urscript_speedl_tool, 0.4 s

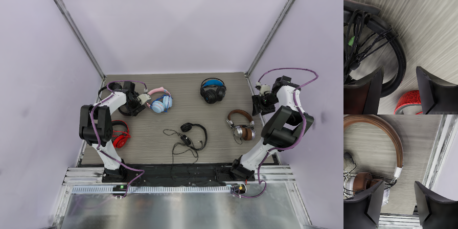R 488 741 439, -3 97 26, 100 1 8, 50. L -265 809 504, 12 95 29, 56 18 -81, 50. Camera 855, -2 86 51, 100 2 0

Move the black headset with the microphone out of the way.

speedl(in_tool([0.000, 0.000, 0.000, 0.00, 0.00, 0.00]), a=5) # right
rq_move(112) # right
speedl(in_tool([0.002, 0.002, 0.007, 0.02, 0.00, 0.01]), a=5) # left
rq_move(111) # left
